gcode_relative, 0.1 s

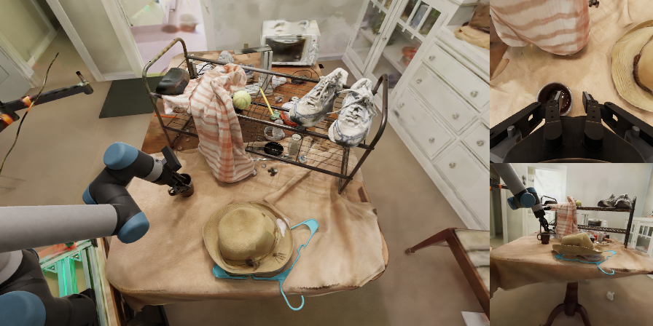R 467 229 120, 44 2 -90, 5 -100 1, 36. Camera 456 -267 849, 29 51 -81, 87 -49 -1

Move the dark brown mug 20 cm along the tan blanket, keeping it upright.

G91 G1 X-0.1 Y0.0 Z-5.0 A0.0 B0.0 C0.0 S35.8
